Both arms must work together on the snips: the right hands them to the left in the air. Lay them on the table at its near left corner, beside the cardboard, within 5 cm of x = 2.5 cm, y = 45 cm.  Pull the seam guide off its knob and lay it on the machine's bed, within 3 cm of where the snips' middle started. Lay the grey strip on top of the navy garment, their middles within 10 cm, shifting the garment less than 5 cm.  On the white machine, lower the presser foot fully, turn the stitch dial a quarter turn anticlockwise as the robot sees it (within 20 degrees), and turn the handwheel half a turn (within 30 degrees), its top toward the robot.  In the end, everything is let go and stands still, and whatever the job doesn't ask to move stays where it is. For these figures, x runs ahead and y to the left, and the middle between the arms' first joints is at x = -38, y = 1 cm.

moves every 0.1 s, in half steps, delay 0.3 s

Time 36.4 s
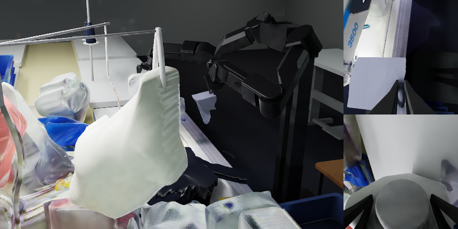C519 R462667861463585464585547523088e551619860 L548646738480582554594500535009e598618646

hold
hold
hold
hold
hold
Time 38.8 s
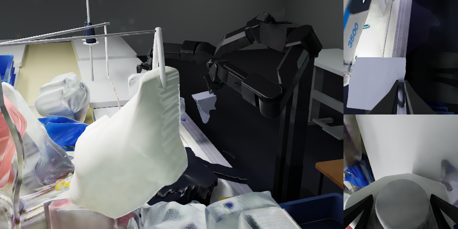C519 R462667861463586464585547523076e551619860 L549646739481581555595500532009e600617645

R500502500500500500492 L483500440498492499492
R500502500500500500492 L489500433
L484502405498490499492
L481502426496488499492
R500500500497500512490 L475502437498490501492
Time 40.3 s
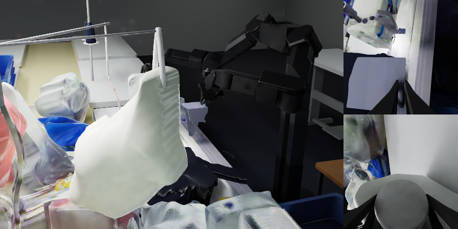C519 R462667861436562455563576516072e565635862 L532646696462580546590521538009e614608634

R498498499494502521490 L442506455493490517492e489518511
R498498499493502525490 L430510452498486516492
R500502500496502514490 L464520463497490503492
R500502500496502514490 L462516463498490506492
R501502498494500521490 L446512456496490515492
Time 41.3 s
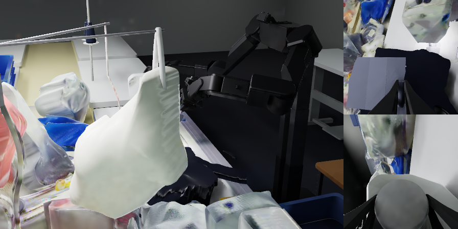C519 R461666861419532451532594508072e574646858 L507650682439571535578545544009e607612638

R500504500491500525490 L471528430498490506492
R501504498490500528490 L487536424497492503492
R500506500493500519490 L496534431496490501492
R500508500497500505518 L509538428497492497492
R500506500499498498518 L520544418497496495492
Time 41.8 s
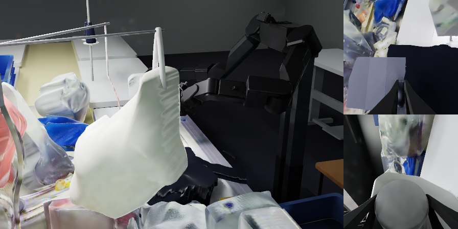C519 R461666861413507450507600502072e574648856 L498651671430564532571555544009e605612639

R498502499501498498513 L521540423496492493492
R498498499 L521538421495490495492e519502491
R498496499 L520538425e517502492
R498496499 L517536436501492496492
R522494516 L523540432498490493492
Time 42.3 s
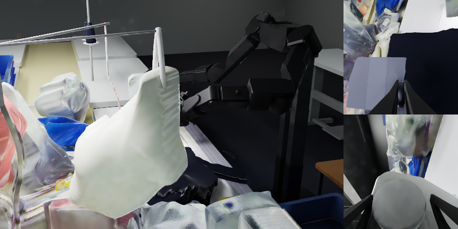C519 R461666861413504450504600501087e574649855 L500657659429564530570557543009e607611638

R547492533 L524540436499494496492
R565486551 L527546431500494494492
R547494542 L524540440498494493492
R547488533 L520540449495492495492
R560480533 L517544459497494495492
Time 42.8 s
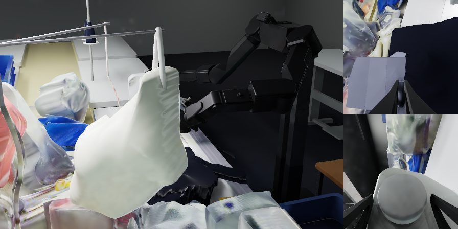C519 R469667863415505448506600501088e580651857 L502663649429563531569556545009e608610637

R577484537 L519554460498496493492
R580498518502504501485 L520564466498494493492
R576496494501504502485 L514562485500496494492
R577492477500502506493 L513562499500498494492
R548492490 L511546497500498494492
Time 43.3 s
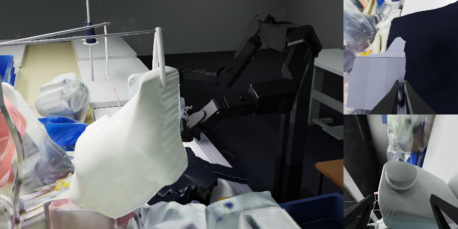C519 R484665868414506449506600502076e594657858 L503669642428563529568557546009e607611638

R536492481509506506486 L515548492498498493492
R535490462514510510486 L514554487498496493492
R549494441518506511493e560536446 L516564494498496491492
R544508435516508509487 L518556495498496491537
R529496439520512512487 L520540489498496493537
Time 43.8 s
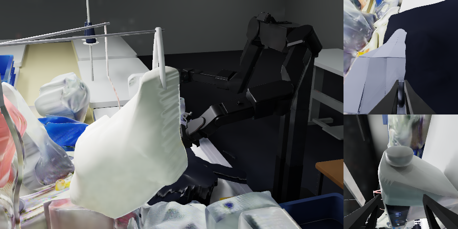C519 R493663862412504452501600507057e606663852 L502674644427562529568558545009e606613639

R522488440522508512494 L520528480498496493528
R524492434520506512486 L515520483499498496508
R525500432520508510486 L513518481
R527502431518508509494 L515520481497496495500
R527500433518508511487 L521498485
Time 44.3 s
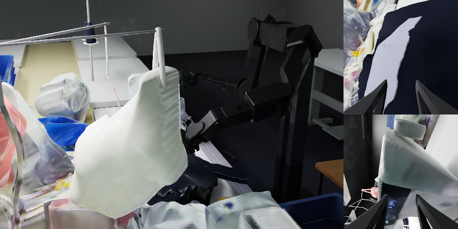C519 R499664846408505461494597526036e616669839 L502678645428563530569557546044e605615640

R525498432520508512487 L528478489
R524500436518508509494 L528460487
R524500434518508509493 L525448500504498501500
R522500433520508510493 L525446513508498500500
R519500437516508509500 L525450515508500500500
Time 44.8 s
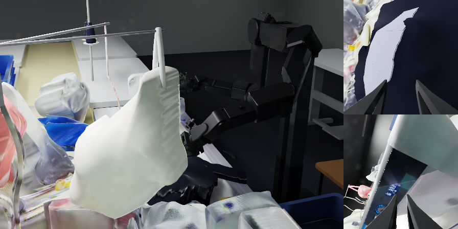C519 R503665828405503469488589544014e623672827 L508678641431567527570555546044e609614638

R515500438515508506496 L529462516512494495500
R511500435517510505500e520500480 L529470522517488490500
R508500446513508506500e516498500 L524478525513492491500
R509500442515504504500 L524480525513492491500
R503502445518510503500 L528474526520488489500
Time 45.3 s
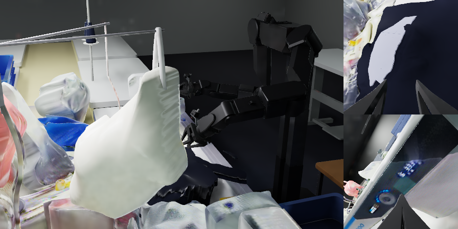C519 R504665811402501479487579561000e628674816 L515670643434570528570544557044e618612634

R501498451508506502500e500500492 L522480516512492493500e528516497
R503498472e500500523 L524480519512490493500e530516498
R503494505 L529478531520484487500
R504496522 L520482524512494495500
R506502516 L519480515509494496500
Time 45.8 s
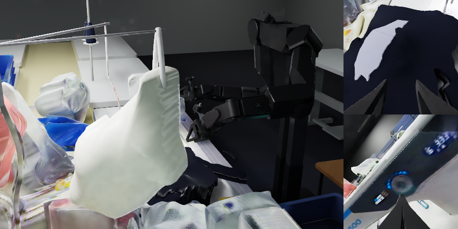C519 R504665796402501481487571569000e628674814 L523668649441574531567524571044e624615633

R507502514e502496538 L524480513513488491500
R507504514e502496546 L524480519512492493500
R505502505506498500500 L513486514507496496500
L509484511507496498500
L509482511509494498500
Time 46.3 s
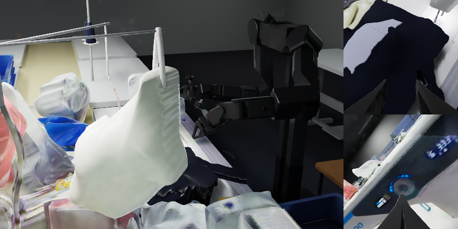C519 R504665799402501482488570570000e628673818 L528666653445576534562511577044e629616632

Re495498528 L514486510507496498500
Re493496533 L513486512507496498500
L509484511507496498500
R503504505 L511482511507496498500
R503504503 L509486506504496499500
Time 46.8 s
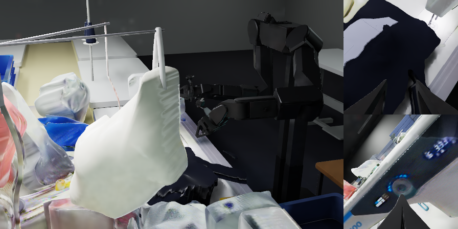C519 R504664798402500482488570570000e627673821 L531665656447577535559504581044e631616632

L505488503
Re496498515 L501488502
Re496498515 L499488502
L499488502
L499488502
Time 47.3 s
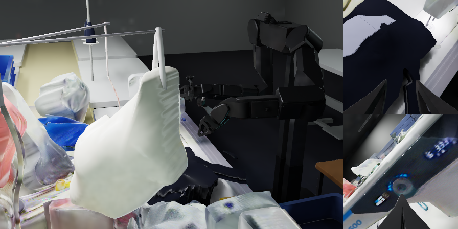C519 R505665799401501483489571570000e627673824 L533664657448577536557500582044e633616631

L500492500
hold
hold
hold
hold
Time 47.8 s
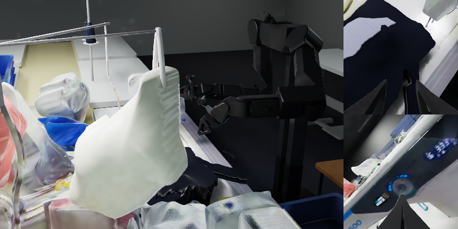C519 R505664799401501483489570570000e626673825 L532663657447577536557500582044e634616631

hold
R479498501 L513500522499508504500
R461494500 L525502544498514506500
R459492499 L534504557496518507500
R469494498 L533502561495520509500
R482506497 L534500559495518509500
R483508495 L532500558495518509500
R479502494 L534500559496518507500
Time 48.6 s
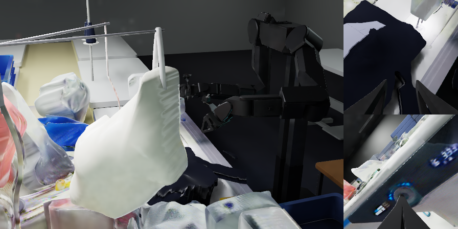C519 R500662799401499483488570570000e622673825 L538663667447574541565504576044e637616631

R476494496e473498507 L534498559496518507500
R478496496e475498510 L534500559494520509500
R478496496 L534500559495518509500
R478496496508500502500 L533500561497518510500
R476496496515500506500 L536502559496520507500
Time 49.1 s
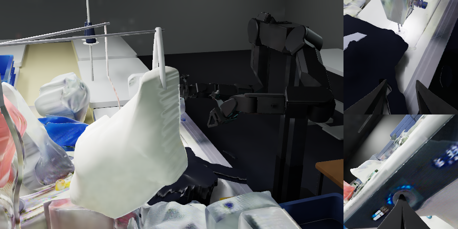C519 R498663798401501483488571570000e619673826 L546663681449572546575512565044e641617631

R476496496529498508500 L534502557496518507500
R476496496533498509500 L529502553496516507500
R476494496523500506500 L524504542499512504500
R476494496525500507500 L510504523499506502500e502514507
R474494495535500509500 L504506509e500512506
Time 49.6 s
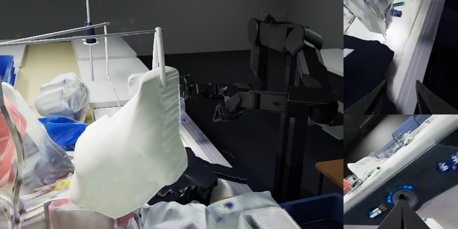C519 R498663798402499483485558580000e618672830 L554663694450570551582519554044e643619632

R474494497538498512500 L498506508
R474494497538500512500 L495500505
R474494497539500510500 L495500505
R474492497537500510500 L495500505
R474492497539500510500 L497500503
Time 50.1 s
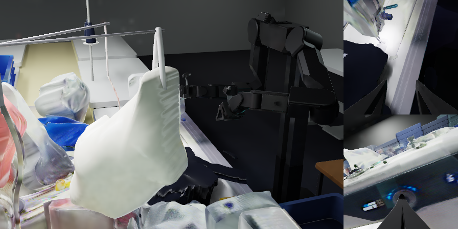C519 R498663797402496482481530594000e616671836 L556664696452570552583519552044e644620632

R474492497538500512500
R474490497536500512500
R473490499537500510500
R473490499538500512500
R471488498538500512500
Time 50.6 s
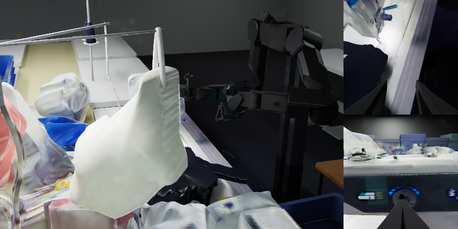C519 R498664797402494480480495598000e614669842 L556664697451570553584519551044e644620632

R471488500538502512500
R473488501538502512500
R471486500538500512500
R471486500538500512500
R471484500538502514500e466490510
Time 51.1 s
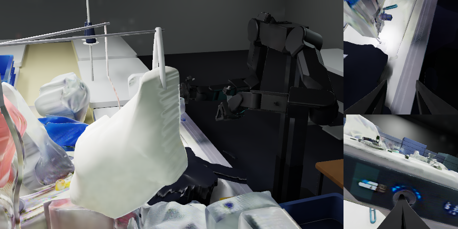C519 R498664796403493477482460590000e611666847 L556664697451570552584519551044e644620632

R471484498538502514500
R471484498536502514500
R471482498538500514500
R483482502521500508500
R493482504505500505500
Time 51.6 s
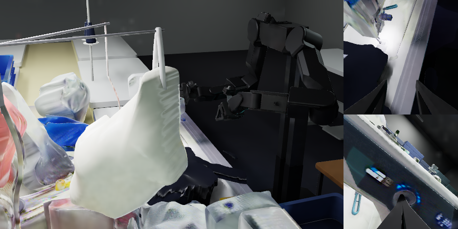C519 R498665796404492474488428568000e608664852 L556664697451570552584519551044e644620632

R498482506
R504490507
R508492508
R512494508
R514500508
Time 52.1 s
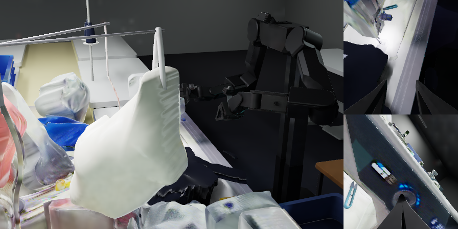C519 R499664796404492473489424564000e607663854 L556664697451570552584519551044e644620632

R512500508
R504496507
R500496506
R498496506
R498496506
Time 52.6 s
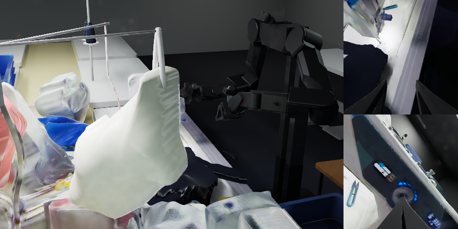C519 R502664797404492473488424564000e609662855 L556664697451570552584519551044e644620632

R496496507
R497496505
R497498505
R497498503
hold
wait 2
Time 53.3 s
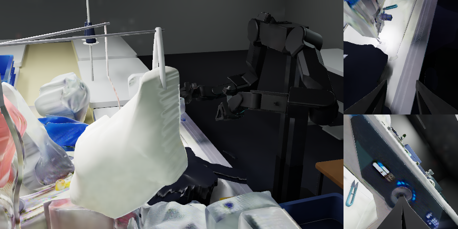C519 R502664797404491473489424564000e609662856 L556664697451570552584519551044e644620632

hold
R506518491513506491500
R513538481524512482500
R521540466522508479500
R524542457522506479500
R524542457520508480500
R523542454520508480500
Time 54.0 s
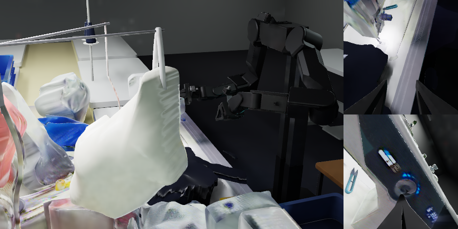C519 R502670797402505481486416552000e609663855 L556664697451570552584519551044e644620632

R519544453520510479500
R511538451520510480500
R504540447518508480500
R500548448518510478500
R493560450519512476500
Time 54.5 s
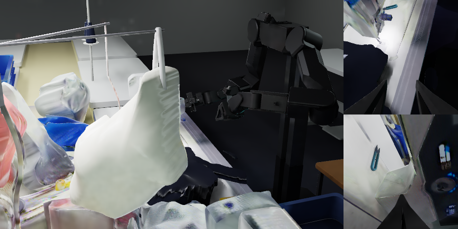C519 R508683790404529498472409532000e607666847 L556664697451570552584519551044e644620632

R486564444517512474500
R490540460509506484500
R484540460508504486500
R478554465516510479500
R479546461511508482500
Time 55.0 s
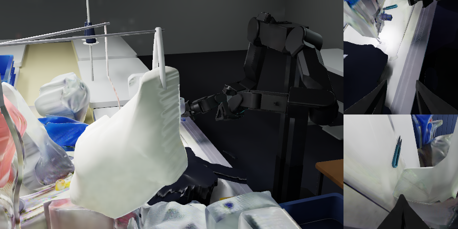C519 R505695782412545514458412522000e599669834 L556664697451570552584519551044e644620632

R463524469503502490500
R446524494504500493500
R455522504505502495500
R457512505
R459512506
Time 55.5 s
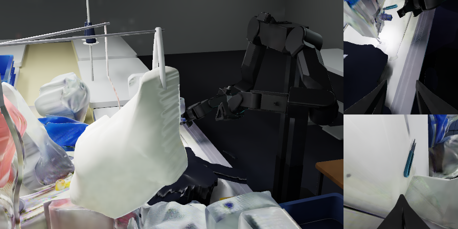C519 R498702778417552521451414517000e592668826 L556664697451570552584519551044e644620632

R460516510
R472504503
R477504502
R479508503
R476506504
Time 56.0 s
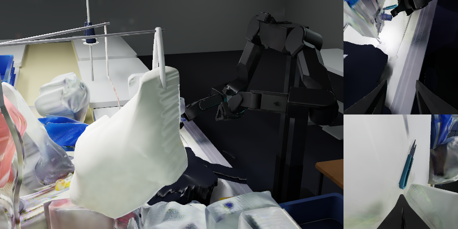C519 R488704780417552522451414516000e583666823 L556664697451570552584519551044e644620632

R479502503
R483504502
R484506504
R482504504
R482502504
